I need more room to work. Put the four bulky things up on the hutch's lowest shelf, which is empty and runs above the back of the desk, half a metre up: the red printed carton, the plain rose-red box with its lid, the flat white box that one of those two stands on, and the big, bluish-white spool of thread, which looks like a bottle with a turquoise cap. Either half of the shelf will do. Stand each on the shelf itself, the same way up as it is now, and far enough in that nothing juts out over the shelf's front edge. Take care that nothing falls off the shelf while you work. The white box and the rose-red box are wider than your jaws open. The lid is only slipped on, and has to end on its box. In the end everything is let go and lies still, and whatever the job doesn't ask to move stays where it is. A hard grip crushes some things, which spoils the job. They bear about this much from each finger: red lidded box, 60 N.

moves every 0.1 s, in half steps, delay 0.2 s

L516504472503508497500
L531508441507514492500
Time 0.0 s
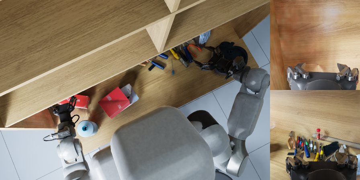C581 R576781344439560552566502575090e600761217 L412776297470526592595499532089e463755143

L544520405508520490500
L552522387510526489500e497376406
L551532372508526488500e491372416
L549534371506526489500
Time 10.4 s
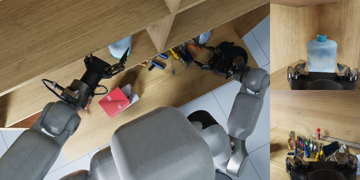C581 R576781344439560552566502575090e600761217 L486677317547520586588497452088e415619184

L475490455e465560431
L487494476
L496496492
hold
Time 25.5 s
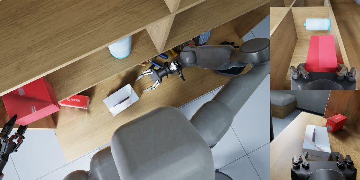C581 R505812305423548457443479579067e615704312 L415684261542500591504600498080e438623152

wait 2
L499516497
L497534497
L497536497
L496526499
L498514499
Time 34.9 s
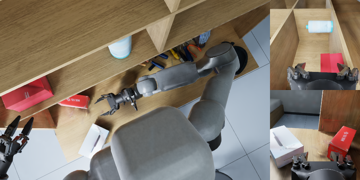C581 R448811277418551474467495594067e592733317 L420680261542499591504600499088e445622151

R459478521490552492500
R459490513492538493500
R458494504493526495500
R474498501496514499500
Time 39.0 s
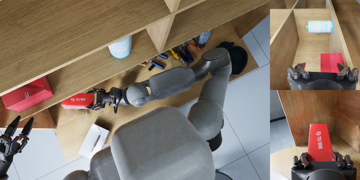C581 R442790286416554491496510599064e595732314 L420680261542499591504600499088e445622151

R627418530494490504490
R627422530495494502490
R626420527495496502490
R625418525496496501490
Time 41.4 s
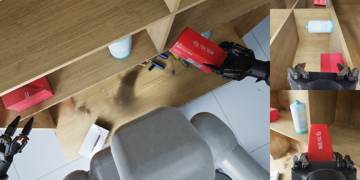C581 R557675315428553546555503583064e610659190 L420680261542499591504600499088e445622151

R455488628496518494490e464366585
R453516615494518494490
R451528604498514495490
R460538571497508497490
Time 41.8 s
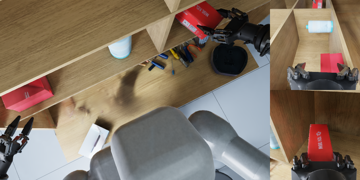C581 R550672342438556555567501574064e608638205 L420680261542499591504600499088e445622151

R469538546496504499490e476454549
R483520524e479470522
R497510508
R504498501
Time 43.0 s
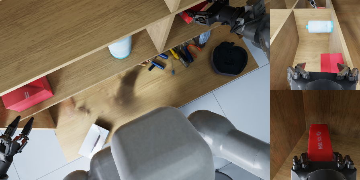C581 R544681353442558557571501571064e605627216 L420680261542499591504600499088e445622151

R499522497
R499518497
R498510499
R498504499
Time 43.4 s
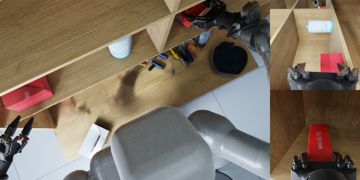C581 R544686353442558557571502571064e606628217 L420680261542499591504600499088e445622151

hold
hold
R498502499500500500527
R498502499500500500527
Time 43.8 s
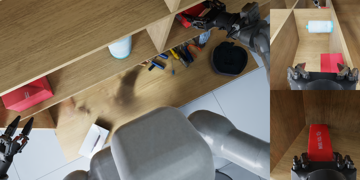C581 R544686353442558557571502571064e606628217 L420680261542499591504600499088e445622151

R498502499500500500522
R499502497500500500507
hold
hold
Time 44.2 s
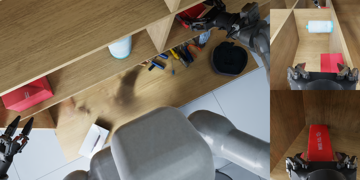C581 R544686353441558557571501571090e607628217 L420680261542499591504600499088e445622151

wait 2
R517484483
R533466467
R554448455
R560440449
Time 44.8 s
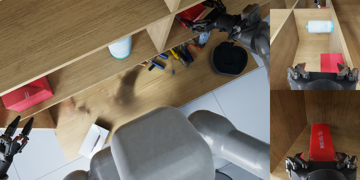C581 R545685350441558556570502571090e606629214 L420680261542499591504600499088e445622151

R553446459
R543456468
R525478483
R512490496
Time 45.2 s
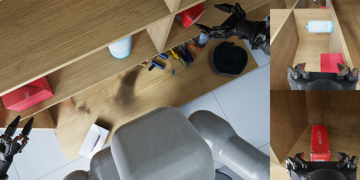C581 R554675341441558556570502571090e604634203 L420680261542499591504600499088e445622151

hold
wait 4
L509532482504498506500
L519564464509496510500
L529594449510494508500
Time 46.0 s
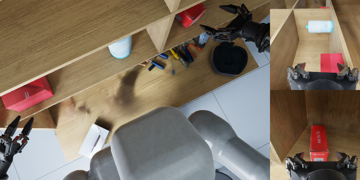C581 R557673339442558557571501571090e603636201 L420682260542500591502600499088e445623150

L534612440510494508500
L535620436505490504500
L535618436502488501500e480560455
L538620439496486499500e480556461
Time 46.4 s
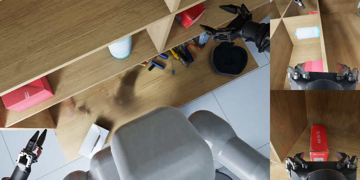C581 R557673339442558557571501571090e603636201 L428705247539498592493600505088e439635139

L535622442494484498500
L539626444492484497500
L539630444491484497500
L540632446489484496500
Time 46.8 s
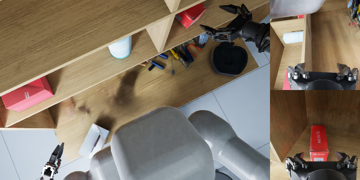C581 R557673339442558557571501571090e603636201 L435727237531500595492600503088e433646133

L540632446487486495500
L544634448487488495500e435600492
L543636449489488496500e441612492
L545638450487490493500
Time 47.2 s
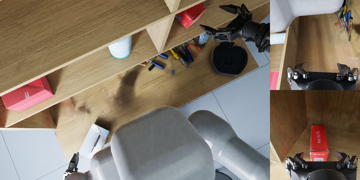C581 R557673339442558557571501571090e603636201 L445756225520507598494600494088e424665128

L543640451487490495500
L541640455491490497500
L540640459492490497500
L536644464493490495500e620616461
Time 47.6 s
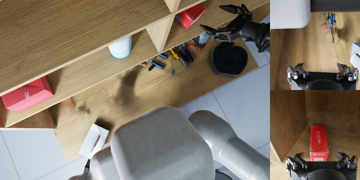C581 R557673339442558557571501571090e603636201 L453780217514513598498599487088e422685124

L531646466495488496500e635618473
L511640481501486498500
L499630496505490498500
L481594512509494499500e571606527
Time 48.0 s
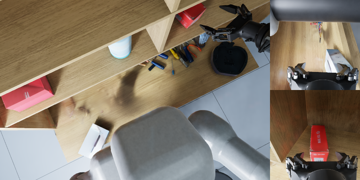C581 R557673339442558557571501571090e603636201 L460811210506515599503599485088e445711119

L471560522511496500500e562582528
L471528515506496502500
L485512505
L499504497
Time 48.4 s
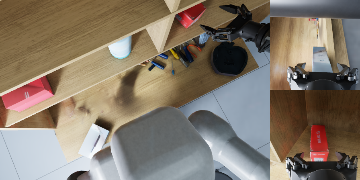C581 R557673339442558557571501571090e603636201 L457823213503508600504600491088e455728123

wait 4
L486498514511500500500
L473496529522500499500
L467500535515500501500e524542521
L470504532e535520510
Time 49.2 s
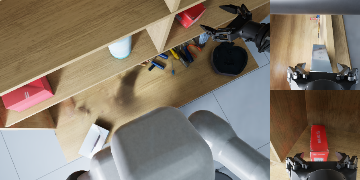C581 R557673339442558557571501571090e603636201 L454824215504503600504600497088e456731125

L476502515499496502460
L487498506500498500460
L499498502500500500463
L499498502500500500482
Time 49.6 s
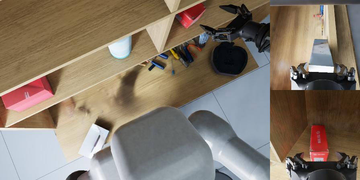C581 R557673339442558557571501571090e603636201 L450824220503500600504600500069e459737127

L499498502500500500484
L499498502502500501484
L499498502502500501484
hold
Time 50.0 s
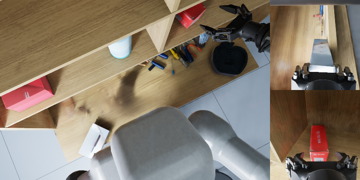C581 R557673339442558557571501571090e603636201 L450824220504500600504600500058e459736127

hold
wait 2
L500470500
L500444500
L496414492497502501490e522420461
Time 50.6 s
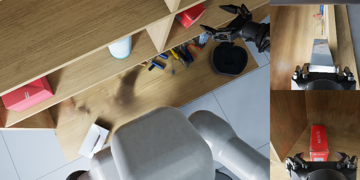C581 R557673339442558557571501571090e603636201 L450822220504499600504600501058e460733126

L494396492496502505490e523400457
L488374485495504509490
L487362483493506508490
L484356484491510507490
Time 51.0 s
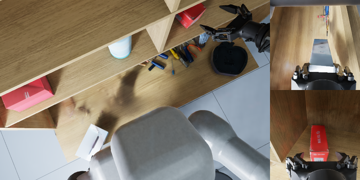C581 R557673339442558557571501571090e603636201 L449803218505503600501600497058e461715119

L488356487491512507490
L484356492488514509490
L482358496487514508490e448316528
L480358508487520506490e440316551
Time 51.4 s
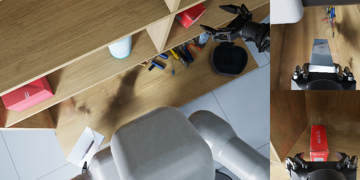C581 R557673339442558557571501571090e603636201 L445775214512511599495599490058e455682117

L484362516487524506490
L483364530489530507490
L482366538488534504490e484352594
L489374555492540506490e481382591
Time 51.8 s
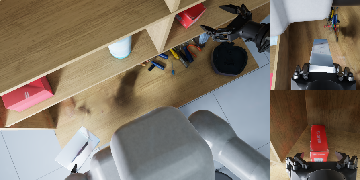C581 R557673339442558557571501571090e603636201 L441747217526520594488598482058e448649128

L496382566494546506490
L509388582502548507490
L520396588508550507490
L540400584517546506490
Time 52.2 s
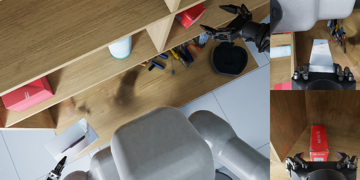C581 R557673339442558557571501571090e603636201 L439725228549524584481597483058e446631141

L553402580524544504490
L560400578526538499490e444510510
L560398578525532496490e437510516
L540414590515516488490
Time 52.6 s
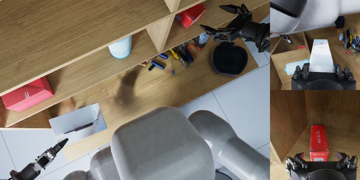C581 R557673339442558557571501571090e603636201 L448701247574514566477597506058e436631144

L522426607507504481490
L503454601492492476490
L487476591478482471490
L481504559476484477490e496450571
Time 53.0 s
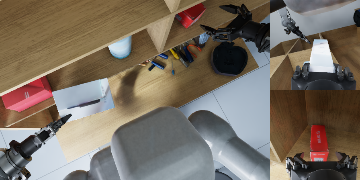C581 R557673339442558557571501571090e603636201 L452686265577501564488598513058e425631150

L485520531478490484490e502458562
L489514513488494492490
L497506503
hold
